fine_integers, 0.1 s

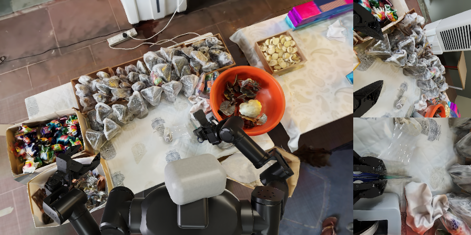R 413 -65 34, 33 22 -92, 55 -84 0, 12. L 265 446 239, 76 -28 -59, -36 -93 -2, 92. Camera 65 37 1381, 30 1 -96, 1 -100 -1
41282,-6509,3386,-28401,-8458,-5931,1164,26544,44627,23876,26217,-5072,13441,9240

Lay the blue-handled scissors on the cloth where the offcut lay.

41641,-6439,2713,-28427,-8451,-5909,0,26544,44627,23876,26217,-5072,13441,9240
